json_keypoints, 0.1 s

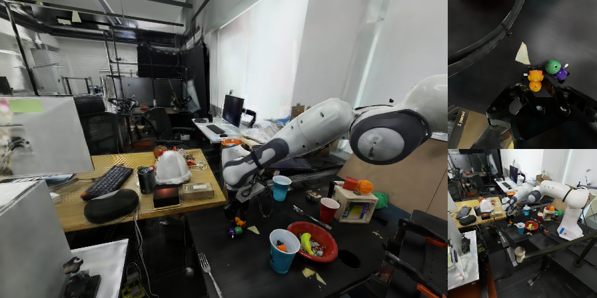R 671 127 17, -22 0 -97, -1 100 0, 53. Camera 247 601 602, 70 -61 -36, -65 -76 4
{"arm": {"points": [698.0, 127.8, 133.5, 671.7, 90.8, 16.6, 670.6, 163.9, 16.5]}}

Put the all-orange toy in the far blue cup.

{"arm": {"points": [703.6, 129.6, 133.2, 678.0, 113.4, 16.0, 677.6, 145.0, 16.0]}}
